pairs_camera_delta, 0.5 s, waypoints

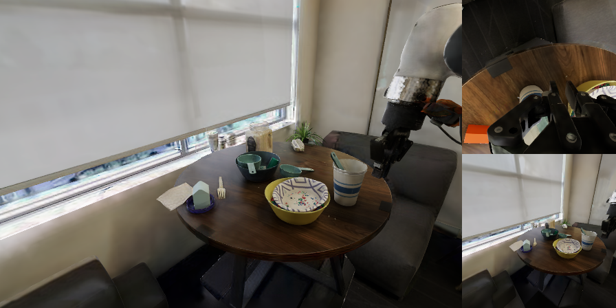R 366 45 534, -14 93 34, -89 3 -45, 19. Camera 419, -8 -92 -39

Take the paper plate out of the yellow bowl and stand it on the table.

position x=-74 y=+3 z=+19 rotation rx=-1.4 ry=+25.9 rz=+31.5 grip=-1
